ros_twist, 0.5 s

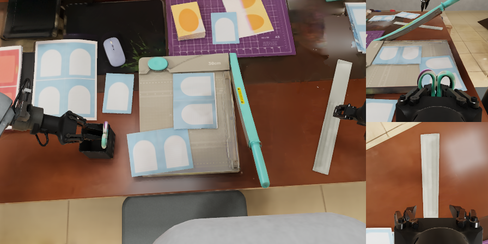R 409 -490 130, 24 -10 -96, 37 93 0, 71. L 390 227 146, -8 -84 -54, -100 8 2, 19. Camera 111 10 1088, 31 -2 -95, -5 -100 0

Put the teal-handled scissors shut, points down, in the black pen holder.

right_twist: {linear: {x: 0.000, y: 0.000, z: 0.000}, angular: {x: 0.00, y: 0.00, z: 0.00}}
right_gripper: {position: 0.071}
left_twist: {linear: {x: 0.001, y: -0.006, z: 0.004}, angular: {x: -0.02, y: -0.01, z: -0.01}}
left_gripper: {position: 0.000}
